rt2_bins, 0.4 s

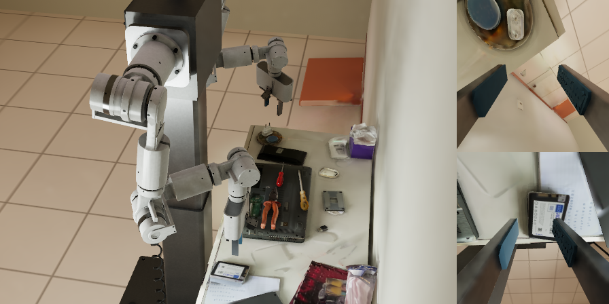R 197 -175 106, 0 0 -100, -2 -100 0, 41. L 190 602 106, -3 25 -97, -81 56 16, 59. Base. Camera 454 -1586 1453, -16 80 -58, 98 20 0

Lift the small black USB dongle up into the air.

0 128 128 128 128 128 128 149 128 128 128 128 128 128 93 130 140 136
